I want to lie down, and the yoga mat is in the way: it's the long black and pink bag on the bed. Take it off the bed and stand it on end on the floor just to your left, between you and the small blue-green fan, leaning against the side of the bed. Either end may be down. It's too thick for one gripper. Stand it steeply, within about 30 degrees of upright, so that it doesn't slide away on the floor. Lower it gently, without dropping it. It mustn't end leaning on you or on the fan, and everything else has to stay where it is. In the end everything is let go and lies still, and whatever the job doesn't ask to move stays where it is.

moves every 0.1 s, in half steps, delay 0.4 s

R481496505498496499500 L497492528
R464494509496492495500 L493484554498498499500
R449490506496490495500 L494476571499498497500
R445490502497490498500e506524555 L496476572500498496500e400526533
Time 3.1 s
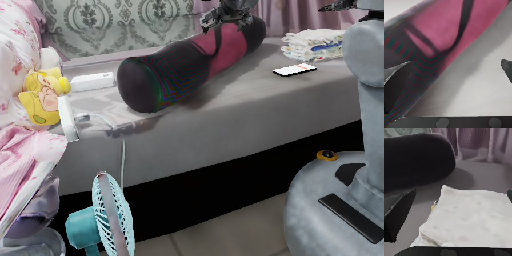C528 R627539553443527578581500559099e721516419 L520542473487557581599499516099e581499338

R444492499497490498500e507522558 L496476572502498497500e355472514
R462496498498492496500 L496490545
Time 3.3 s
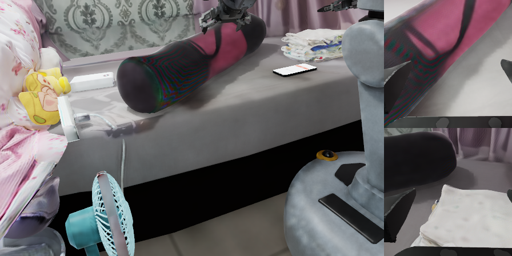C528 R624539554442530576580500561099e720518422 L519541478486558580598499517099e576504341

R458498495497492498500 L498494546497498498500
R449502492495492497500 L496488561494492494500e365462544
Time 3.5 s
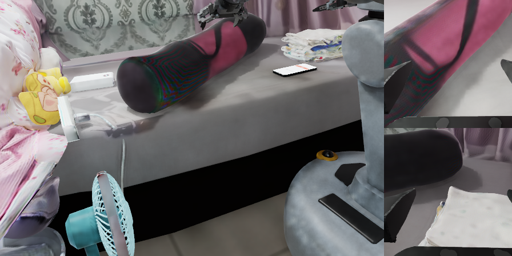C528 R619538554440531574578500563099e721521427 L518538486486558580598497519099e565506344

R441502492496490495500 L495482570496494495500e357458560
R459502494497492498500e497514540 L496490545
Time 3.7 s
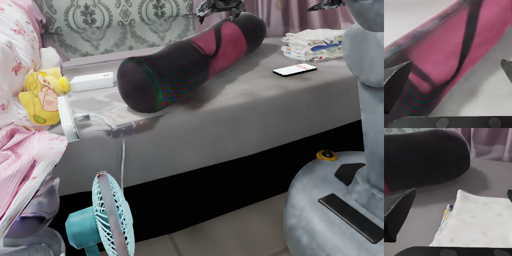C528 R615538554439533572576499565099e721522430 L518536491486558580598497519099e555504345

R459504491497492498500e498512541 L493494545498496496500
R448512485496492495500 L496492561495492492500e417492578
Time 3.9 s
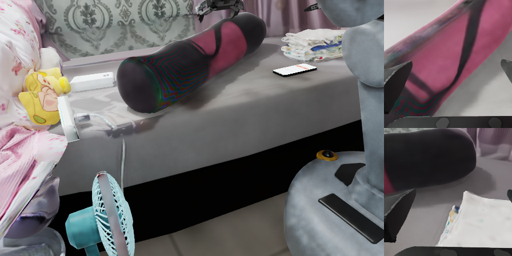C528 R611538553437535570574499567099e720524434 L517535496486559579597495522099e545502349

R438512483496490495500 L493484573494492494500e409486592
R456508487497494498500 L492490547497494498500
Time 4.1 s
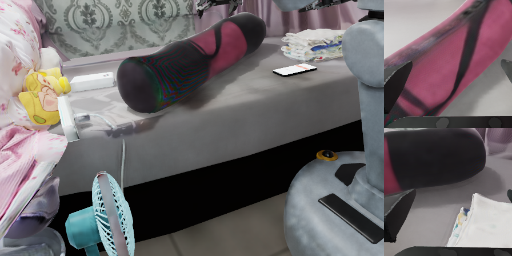C528 R605538552435537567572500570099e718526439 L517533503485560579597494523099e531498356

R458512488497494498500 L494492548498492496500
R447520484494490494500e487512548 L497496562495490490500e455508589
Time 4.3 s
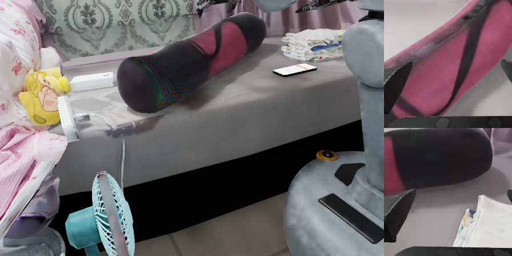C528 R600539551434539565570499572099e717528442 L517533509485562577596490527099e523498363

R439520481494490494500e486512557 L494488574496490491500e452504602
R459512487498492496500 L489492549498492496500
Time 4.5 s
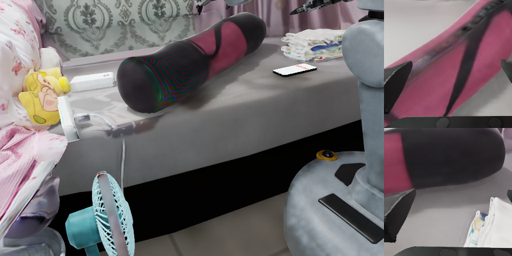C528 R596540550433540563568499573099e715530444 L516531514484563576595490529099e517498369

R459520482497492498500 L496496552495492492500
R450528481495490497500 L497500562493488489500e485520597
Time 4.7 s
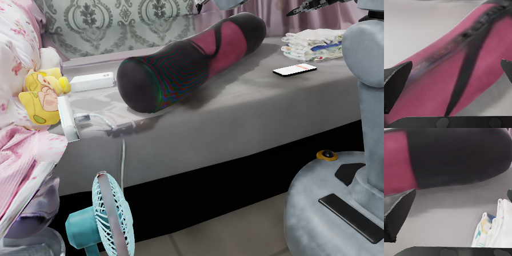C528 R591542548432543559566500575099e712531449 L517531521484565574594486533099e513499379

R441534478493488496500e478510547 L494494574495486490500e489518606
R462522486496494495500e492504547 L493496550495490492500
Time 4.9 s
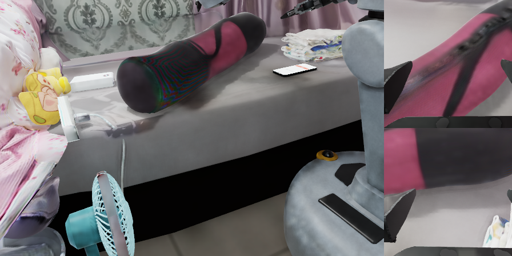C528 R587543547431544558564500577099e711532453 L516530525483566573592486535099e510500386

R466528486497492493500 L495500551495488490500
R457536483494490494500 L495506562494484487500e497502589
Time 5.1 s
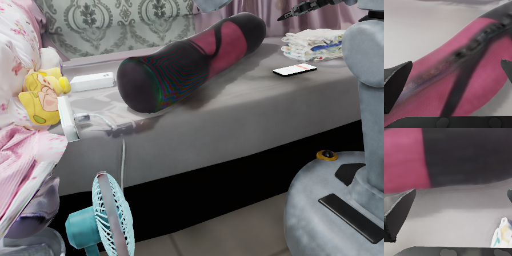C528 R581546545430546554561500579099e709533456 L516530533482569570590482540099e508503397

R452544482494490494500 L500508573492484486500e494490597
R470530488498492496500 L492504544494488491500
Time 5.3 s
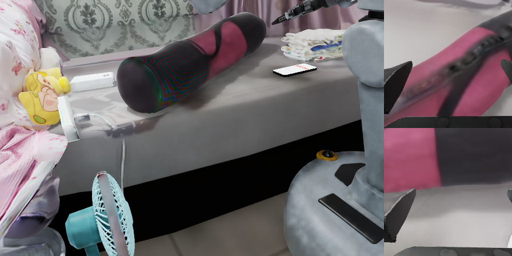C528 R577549544429548552559501580099e707534460 L516529538482571568588480544099e508505406

R473536490496492495500 L497508547495486490500
R469542493494490494500e492496547 L496516556492482486500e502482577
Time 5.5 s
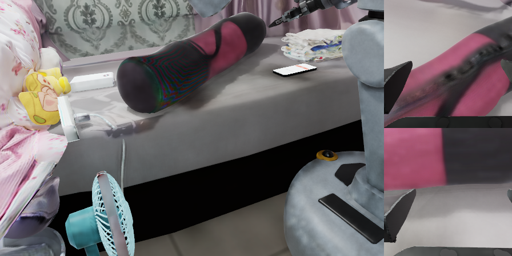C528 R572552542428550548557502582099e707534465 L516530545482573566584476549099e508505414

R469546490493490496500e495492551 L503516560491484485500e496470575
R485530498499494497500 L489508533494488494500
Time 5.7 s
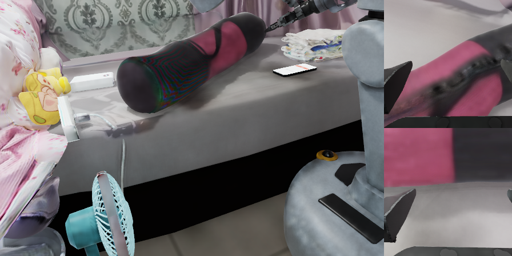C528 R569555541428552546554502584099e705534469 L516530550482575563581475553099e508505422

R492530498 L498510527496494495500
R493530500 L498516527496494495500e492474528
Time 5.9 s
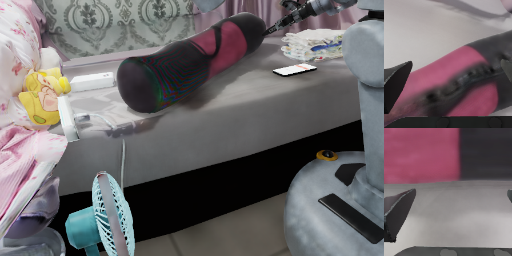C528 R566559540427554542551503586099e704534473 L517531556483578561576471558099e509504430

R493530500e504492528 L499514528496494495500e487464525
R491524499498498499500e505490534 L493510519497494498500
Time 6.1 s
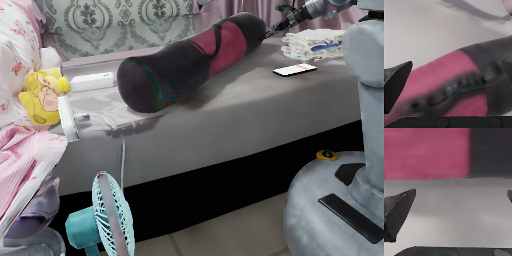C528 R564562540427555540550503587099e704533476 L516532559482579558573471562099e508502434

R497520501 L497508517
R498516499 L501508514499498497500e490476513
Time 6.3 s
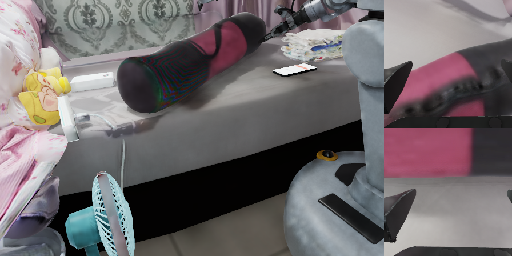C528 R563565540427555540549503587099e704533477 L517533563483581557571470564099e508500438

R497514498 L499506513e487468510
R496514500e505490526 L494504510498496499500
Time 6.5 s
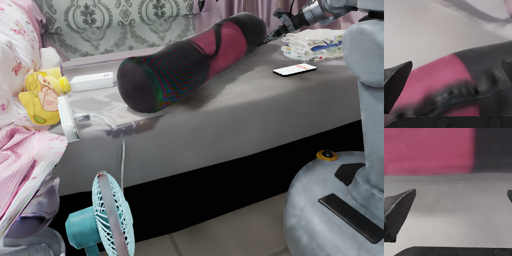C528 R563567540426555539549503587099e704533479 L516534565482581556570470565099e508498440

R496512500e506488532 L498508511
R500514500 L500506512498498499500
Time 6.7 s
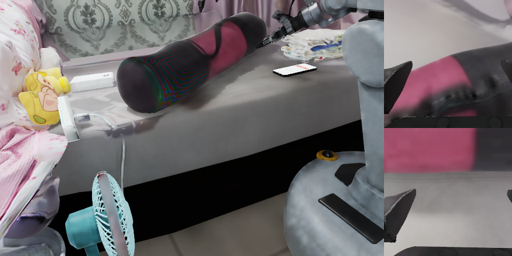C528 R562569540427556539549503587099e704532480 L516535566483582555569470566099e508497442

R498510496 L499504506e490474508
R498506499 Le489474503
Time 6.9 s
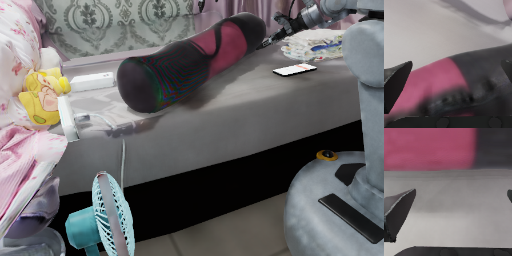C528 R562570540426555539549504587099e705531482 L516535568483582555568469567099e507494443

Re501494514 L494502499
Re502494513
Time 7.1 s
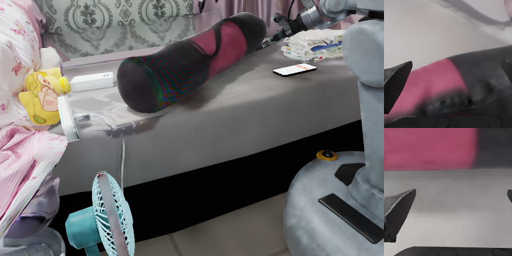C528 R562571540426555539549503587099e705531484 L516536569483582554567469567099e507493444

hold
hold
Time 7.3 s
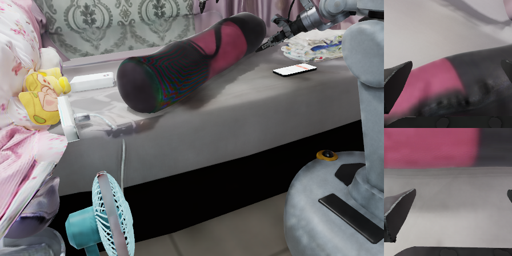C528 R562572540427556539549503587099e705530485 L516535570483582554567469567099e506491445

hold
hold
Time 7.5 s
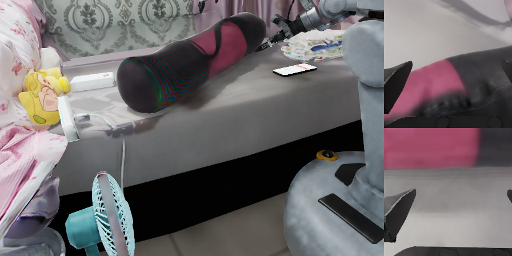C528 R561572540426556539549503587099e705530485 L516536569483582554567469568099e506491444

hold
hold
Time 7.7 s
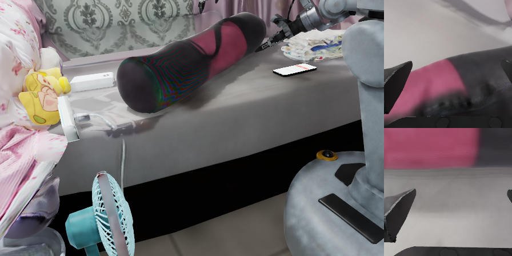C528 R561572540427556539548503587099e705530486 L516536569483582554567469568099e506491444

R484522511 L492524505499498497500
R466544521 L485548509
R459556524 L479566508
R476538516e473498525 L488544504
R474534519e471496529 L493544500
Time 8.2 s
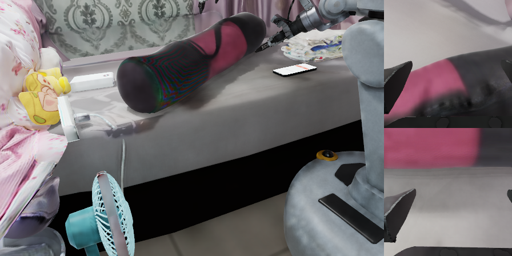C528 R560573541426555539549503587099e703530486 L516537570483582555567469568099e506491445

R462538528 L495554504
R462532524 L499560497
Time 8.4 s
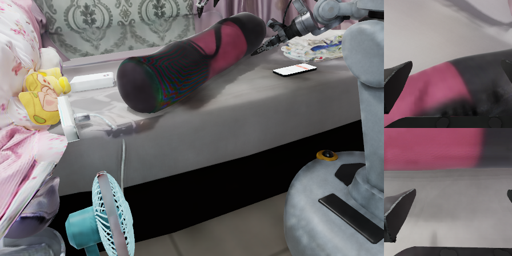C528 R556578543426555539548503587099e700531488 L514543571483582554566468568099e506492444

R471522520 L503546495
R472510518 L511530493
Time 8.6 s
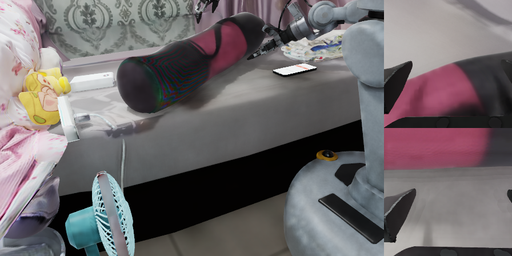C528 R554581544426555539549503587099e697531490 L513546572483582554566469568099e507493444

R471506517 L519526488
R473488514e478490529 L523520489
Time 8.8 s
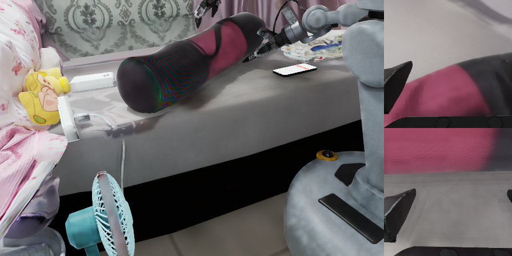C528 R550584547426555539548503587099e693531492 L512551572483582554566469568099e508495444

R476476513e483486532 L524518491
R482476506502496501500 L521518485498498499500
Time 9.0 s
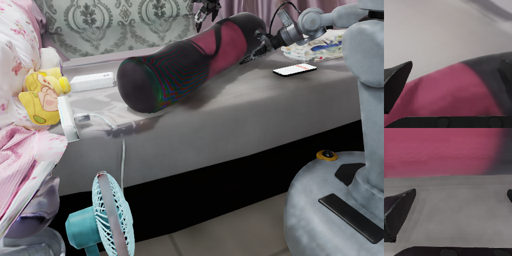C528 R547586549427556539549503587099e689531493 L513556571483583554566469569099e508496443

R486474501502494504500 L519516477
R487474490504490505500 L518518464497496498500
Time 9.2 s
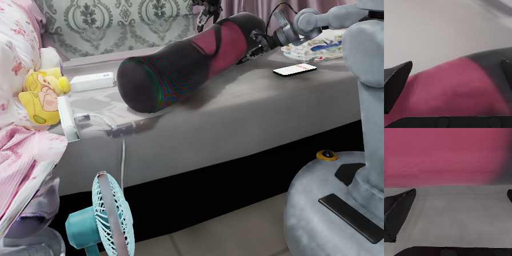C528 R545586550427556539549503587099e687531495 L514557571483582554566469569099e508497443

R488474481503488507500 L516518456497492498500
R486474470503486507500 L514518443496490495500
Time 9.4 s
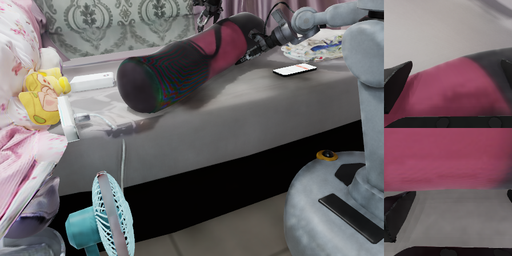C528 R544586551428558538548503588099e686530497 L514557570481582555565469569099e508498442

R482474461502484508500e512488519 L510516431496488495500
R475474452502484508500e510488518 L505516423496488495500
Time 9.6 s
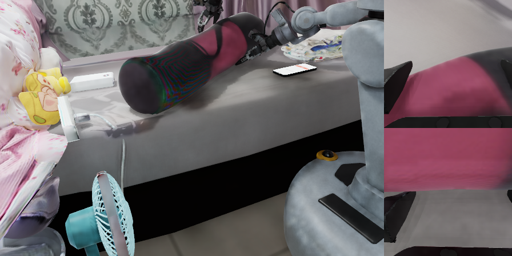C528 R544587550427558536546503589099e686529498 L514557569480581555564469570098e508498441

R473474448504484509500 L506516422496488495500
R476474462502488508500 L511518441495492497500
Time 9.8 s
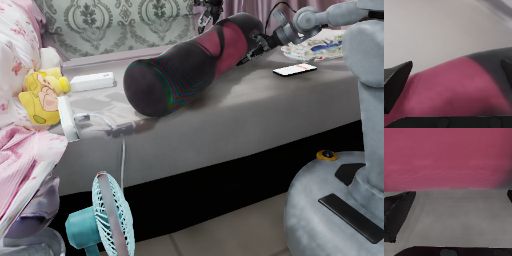C528 R544587546425558532541503591099e688528499 L513557563477581554560469574098e507499437

R475474461502490508500 L509518442496494495500
R469474451502488508500 L505516430496492495500
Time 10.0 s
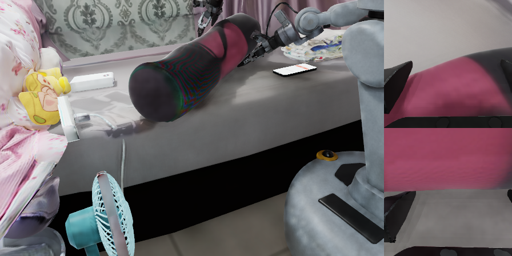C528 R543586542423557528536503593099e690528501 L511557557474581552555468577098e506499432

R469474451500488507500 L504518432493494496500
R469474451500488507500 L505518435496494495500
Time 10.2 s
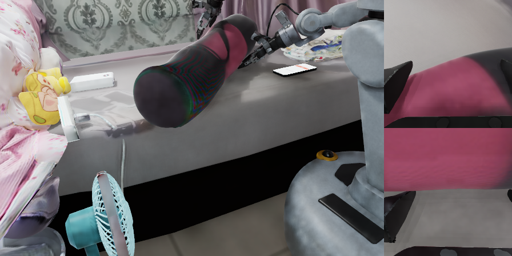C528 R543586538421556525532503595100e690527501 L510557552472581551552469579098e505498428

R466472441502488508500 L500516427496492495500
R465472443501488510500 L501518430495494497500
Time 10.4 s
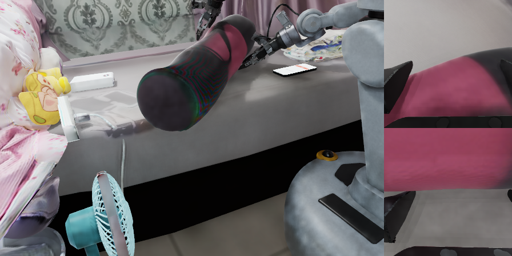C528 R541587533420556522528502596100e690527501 L508557545470581550548468582098e503497423

R463474442499488509500 L501516430496494495500
R462474439499488509500 L498516426496494495500
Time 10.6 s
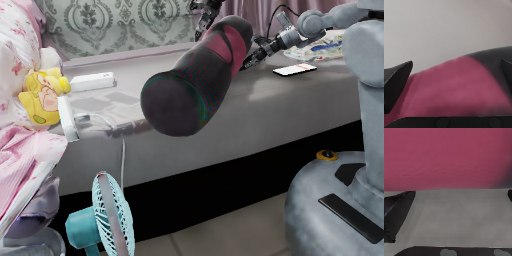C528 R540587529419555520525502597100e690527501 L506557539469581549546468583098e502496418

R463474442499490509500 L499516429496494495500
R463474442500490507500 L501516433496494495500
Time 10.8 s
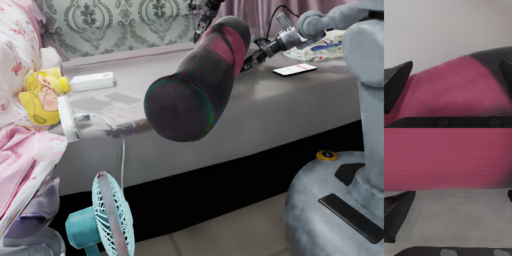C528 R538586523418555517521502598100e689528501 L504557533467582547543469585098e501494413

R462474436500490507500 L498516426496492495500
R463474438499490509500 L501514430496494495500
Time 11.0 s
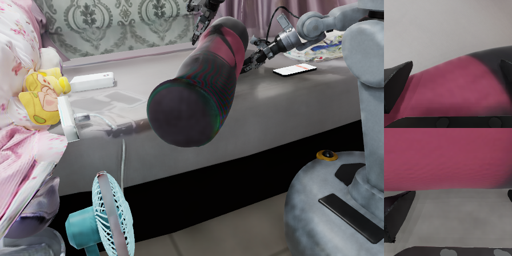C528 R537586520417554514518502598100e689528500 L503557528466582547541468586098e500492408

R463472438499490509500 L502514431496494495500
R462472436499488509500 L500514427496494495500
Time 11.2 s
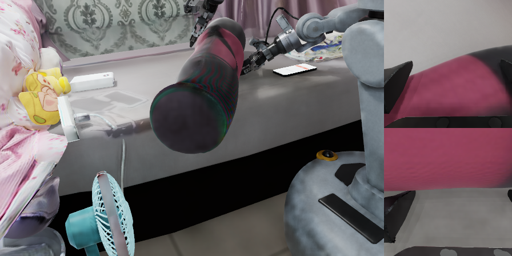C528 R535586514416554512515502599100e688528499 L500557522465582546538468587098e500489403

R462472439499490509500 L500514432496494495500
R462474439499490509500 L500514432496494495500
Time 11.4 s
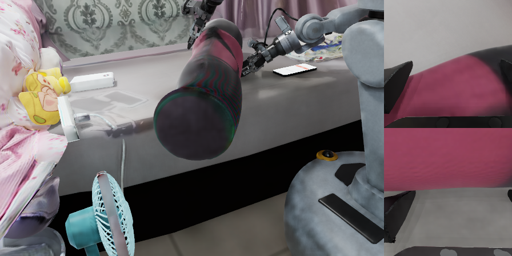C528 R533586509416553509512502599100e686529499 L498557515463582544535468588098e499486397

R462472436499488509500 L500512427496494495500
R463472438499490509500 L501512430496494495500
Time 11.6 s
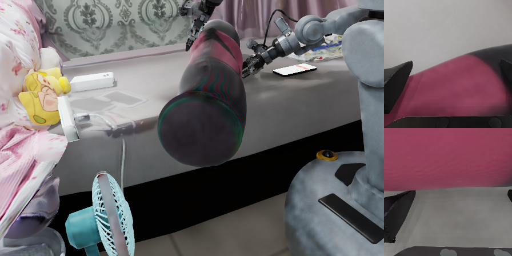C528 R530586502415553506508502600100e684530498 L495557507462582543531468589098e499480391

R464474440499490509500 L503512434497494493500
R465474439498488511500 L500512432496492495500
